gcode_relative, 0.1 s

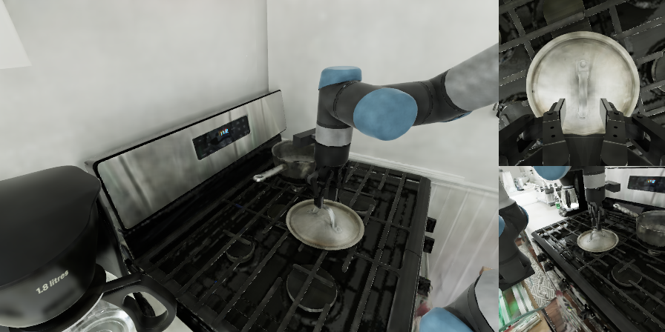R 376 -134 117, 0 0 -100, -34 -94 0, 42. Camera 218 364 485, 55 -69 -47, -80 -59 -6

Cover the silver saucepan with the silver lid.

G91 G1 X-0.1 Y-0.2 Z-6.1 A0.0 B-0.1 C-0.3 S41.9
